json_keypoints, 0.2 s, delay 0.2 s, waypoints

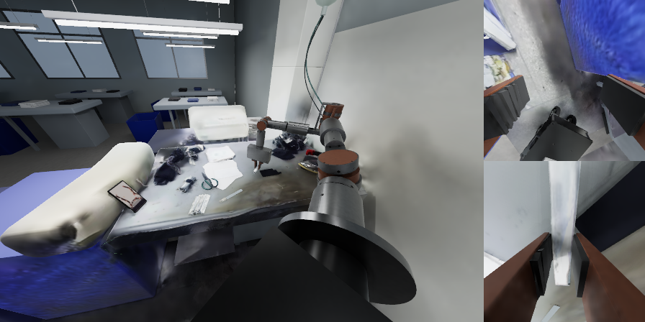R 557 -637 50, 1 0 -100, -96 -29 -1, 18. L 575 451 -23, 27 0 -96, 61 -78 17, 72. Base. Head -46 34. Camera 127 -52 593, 58 -58 -57, -71 -71 1
{"right": {"points": [555.7, -636.9, 170.5, 574.9, -631.6, 50.6, 538.8, -642.6, 50.3]}, "left": {"points": [543.4, 450.6, 92.2, 603.4, 414.9, -15.7, 547.5, 486.3, -31.2]}, "base": [0.0, 0.0, 0.000], "head": [-0.799, 0.600]}

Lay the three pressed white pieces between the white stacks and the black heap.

{"right": {"points": [619.7, -699.9, 170.5, 633.5, -690.8, 50.5, 607.8, -710.4, 50.4]}, "left": {"points": [543.6, 450.7, 91.5, 603.5, 415.0, -16.5, 547.5, 486.3, -31.9]}, "base": [-0.4, 0.2, 0.001], "head": [-0.795, 0.598]}
